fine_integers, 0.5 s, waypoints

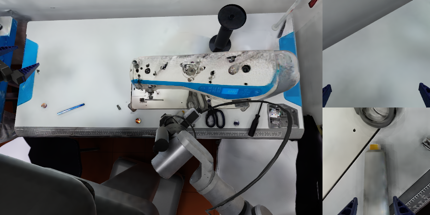R 271 -117 35, 40 11 -91, -50 -81 -32, 43. L 346 416 220, 77 -30 -57, -37 -93 0, 103. Camera 208 -150 843, 13 12 -98, 26 -96 -8
27141,-11737,3495,-27385,8467,-5218,4268,34646,41650,21954,25897,-5021,13624,10340

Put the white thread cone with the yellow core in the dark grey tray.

27555,-11580,2049,-27412,8451,-5202,3724,34646,41650,21954,25897,-5021,13624,10340
